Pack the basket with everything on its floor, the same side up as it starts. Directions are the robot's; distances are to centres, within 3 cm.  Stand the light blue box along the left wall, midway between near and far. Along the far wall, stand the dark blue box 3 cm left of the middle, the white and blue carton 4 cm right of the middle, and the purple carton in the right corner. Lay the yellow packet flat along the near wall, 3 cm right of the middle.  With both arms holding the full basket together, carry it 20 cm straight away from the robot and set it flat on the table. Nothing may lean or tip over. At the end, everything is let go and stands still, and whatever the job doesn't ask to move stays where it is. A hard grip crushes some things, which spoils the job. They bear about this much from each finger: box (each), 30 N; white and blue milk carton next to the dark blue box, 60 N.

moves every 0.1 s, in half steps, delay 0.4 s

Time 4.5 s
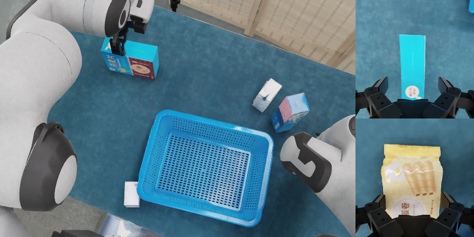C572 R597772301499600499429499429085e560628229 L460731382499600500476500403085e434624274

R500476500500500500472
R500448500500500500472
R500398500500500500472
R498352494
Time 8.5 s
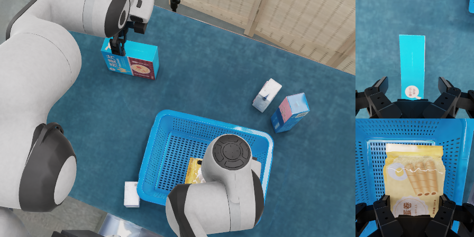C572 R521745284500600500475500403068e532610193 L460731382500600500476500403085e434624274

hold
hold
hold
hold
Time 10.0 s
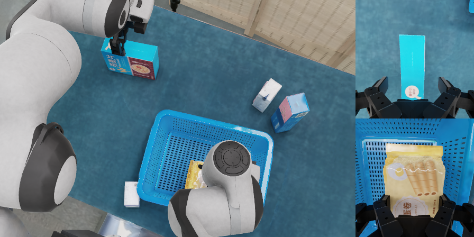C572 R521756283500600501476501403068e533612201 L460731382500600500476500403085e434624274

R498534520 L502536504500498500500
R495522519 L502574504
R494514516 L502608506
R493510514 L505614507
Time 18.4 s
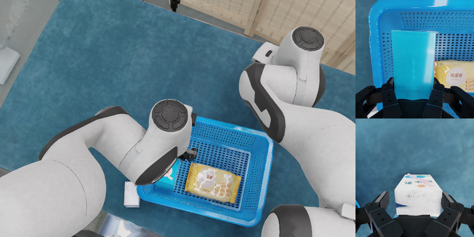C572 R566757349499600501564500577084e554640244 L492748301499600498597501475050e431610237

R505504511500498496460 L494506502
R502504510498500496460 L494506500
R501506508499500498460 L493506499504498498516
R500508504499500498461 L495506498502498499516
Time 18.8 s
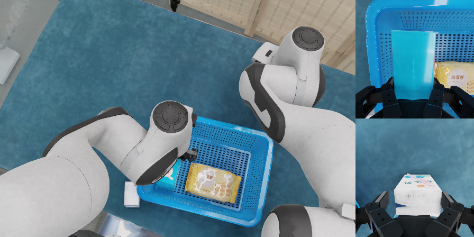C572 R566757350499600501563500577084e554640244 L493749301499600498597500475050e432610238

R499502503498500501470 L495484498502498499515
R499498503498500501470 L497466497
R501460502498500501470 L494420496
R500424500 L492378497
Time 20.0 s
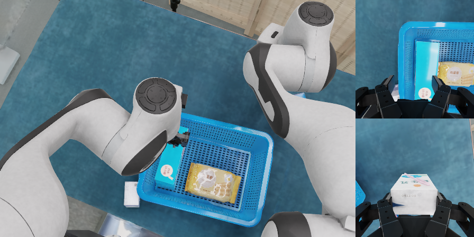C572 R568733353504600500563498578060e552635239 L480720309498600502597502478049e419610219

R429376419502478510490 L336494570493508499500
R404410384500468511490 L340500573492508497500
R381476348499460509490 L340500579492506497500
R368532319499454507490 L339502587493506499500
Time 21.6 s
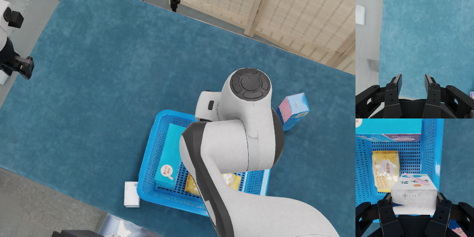C572 R529728309502600499525500597060e535612203 L397707345498600501598502479040e414609231

R504488479 L507500501
R506488482 L504502500
R506492489
R503496497
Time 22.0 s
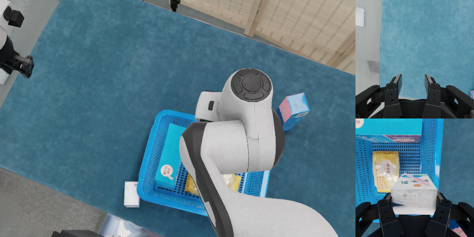C572 R529727308501600500525500597060e535611201 L398706346499600501597501476040e414609231

hold
R496504506
R494504507
R496504506
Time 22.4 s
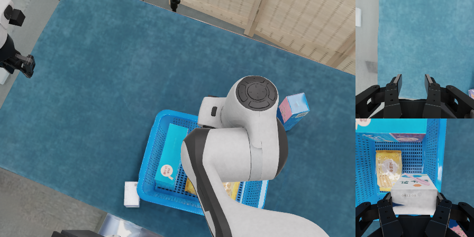C572 R530725306501600501524499597060e534611198 L398707346500600500597500476040e414609232

R496504506
R499504507
R499504507
R499504507
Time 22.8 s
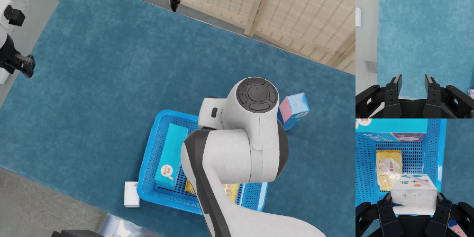C572 R530725305501600502524498597060e534610197 L398707346500600500597500476040e414609232

R499504507
R499502507
R499500507
R500498504
hold
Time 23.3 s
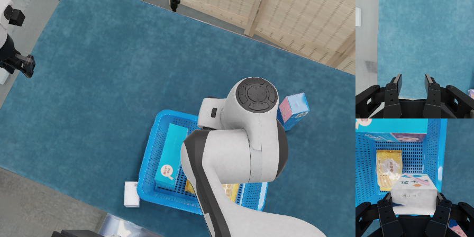C572 R530725305501600502524498597060e534611197 L398707346500600500597500476040e414609232

hold
hold
hold
hold
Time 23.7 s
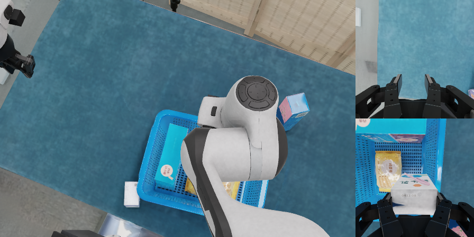C572 R529726306500600502524498597060e534611198 L398707346500600500597500476040e414609232

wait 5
R502518495
R502538495
R502584495
R504624498
R504640498
R504638500
R503606503
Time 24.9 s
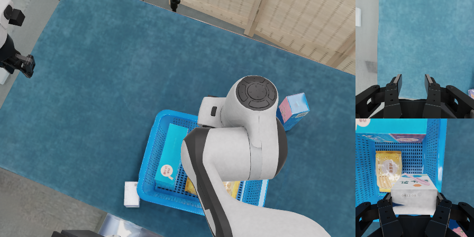C572 R529727306500600501524499597060e535611200 L398707346500600500597500476040e414609232

R504574505
R507548506
R509534505
R509522505505500496490
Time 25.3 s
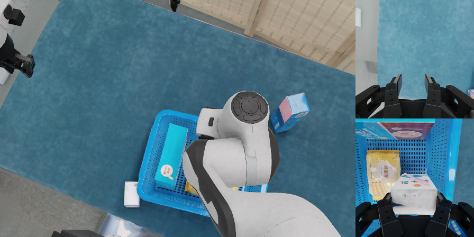C572 R529748305499600500525500597060e538614210 L398707346500600500597500476040e414609232

R508516503
R508512503
R507510501
R507510501
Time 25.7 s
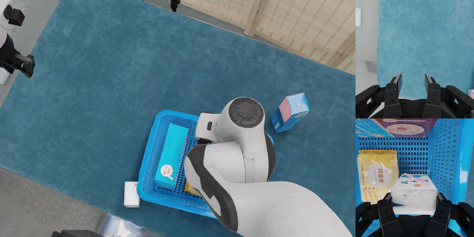C572 R529753305498600500525501597060e540616216 L398707346500600500597500476040e414609232

R507510501
R504510500503500497514
R501508497501500497513
R498486496499500498513
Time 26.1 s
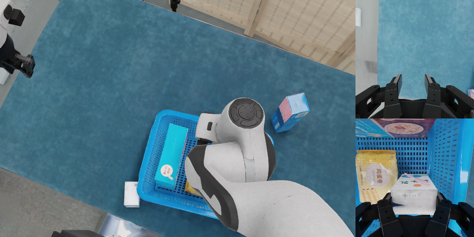C572 R529754306499600500525500597060e540617216 L398707346500600500597500476040e414609232

R497464497500500500509
R487420490500498500500
R477378486
R433370463498492501512
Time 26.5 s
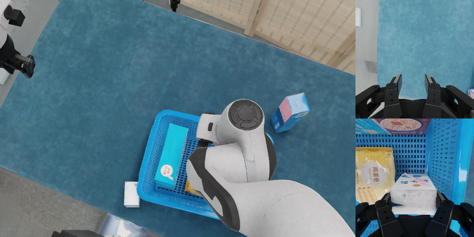C572 R530755306500600501525499597068e540617217 L398707346500600500597500476040e414609232

R392378443496486502512
R350418420496480502512
R327456403494478502500
R321486392494478502500
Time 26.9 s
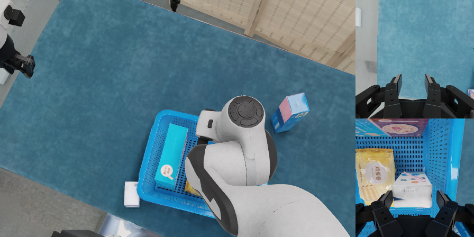C572 R529745307501600502526497597073e537614210 L398707346500600500597500476040e414609232

R323498392494480502500
R326500395494482502500
R330498399494482502500
R343518409494484502500
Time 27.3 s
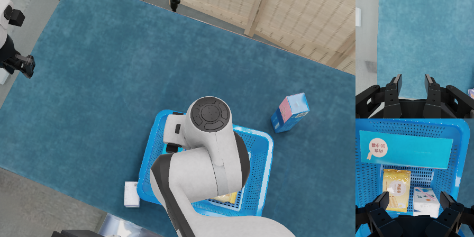C572 R508735299501600503516497599085e531611200 L398707346500600500597500476040e414609232

R354538415494486502500
R394546438494490502500
R427552461494492502500
R464542482494496502500
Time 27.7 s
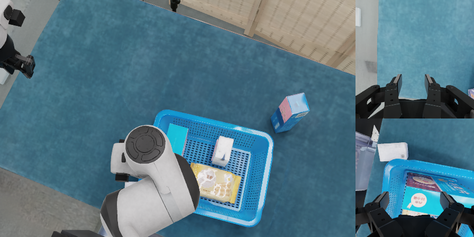C572 R480736286501600502505498600085e527611196 L398707346500600500597500476040e414609232

R484528494
R493514499
R496504500
hold
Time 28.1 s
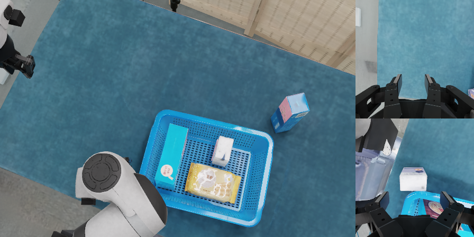C572 R464740276501600502500498600085e524611197 L398707346500600500597500476040e414609232

hold
hold
hold
hold
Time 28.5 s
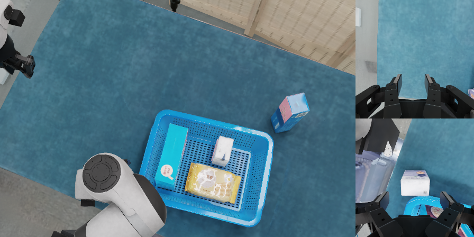C572 R463743275500600501499499600085e524612200 L398707346500600500597500476040e414609232

hold
hold
hold
hold
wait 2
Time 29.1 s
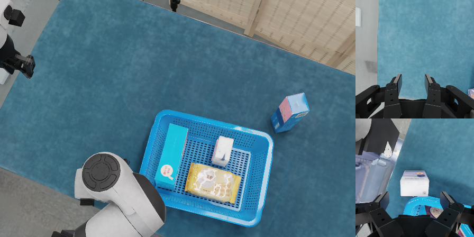C572 R463743276500600500499500600085e524612201 L398707346500600500597500476040e414609232

hold
R501518502500502500500
R500536504500504500500
R500572504
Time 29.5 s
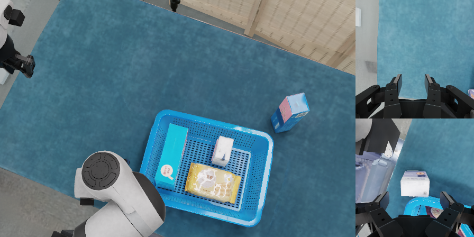C572 R463743275500600500499500600085e524612202 L398707346500600500597500476040e414609232

R495604504
R494606502
R496598500498504505500
R497566497
R496534500
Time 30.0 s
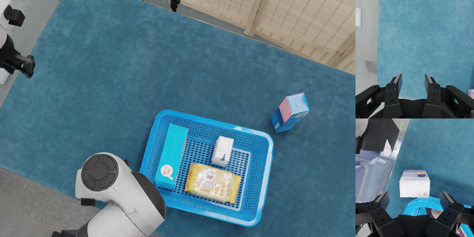C572 R463748276502600501500499600085e524614207 L398707346500600500597500476040e414609232

R494510502
R493496505
R495494504506500500500
R498496501
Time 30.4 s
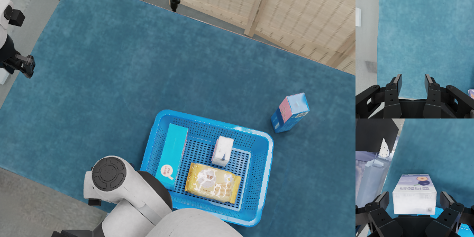C572 R463761275500600497501503600085e525618218 L398707346500600500597500476040e414609232

R504498498504500498460
R506498500502500499460
R509496501502500499460
R508496499502500499460
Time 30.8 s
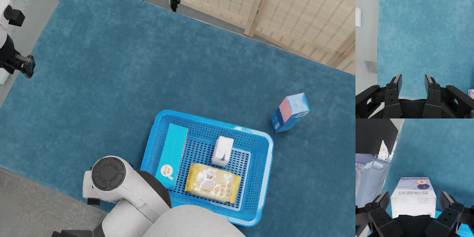C572 R462761276499600499501501600085e524619219 L398707346500600500597500476040e414609232

R506496498502500499469
R499496498502500499469
R479488507500500500470
R459482515
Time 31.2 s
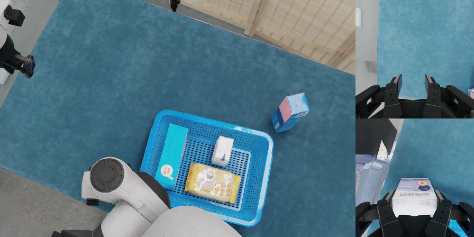C572 R462761276500600500502501600060e524619219 L398707346500600500597500476040e414609232

R449468519
R446458520
R459426515
R473396507
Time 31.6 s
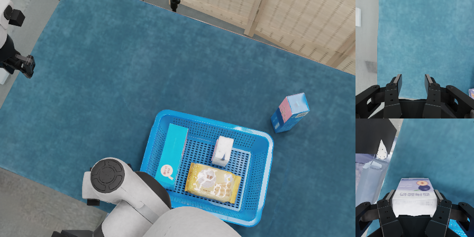C572 R461761277500600500501500600060e523619219 L398707346500600500597500476040e414609232

R483362501
R495338498
R520330502
R541332505498498501490
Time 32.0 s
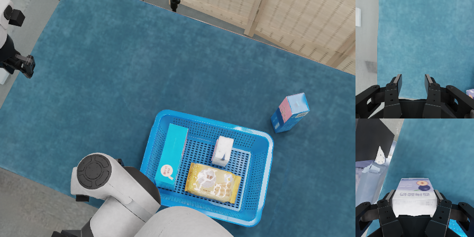C572 R456755279500600501502499600060e523618216 L398707346500600500597500476040e414609232

R587364516496502502490
R623398525496506502490
R658442536494508502490
R677478539493510505490
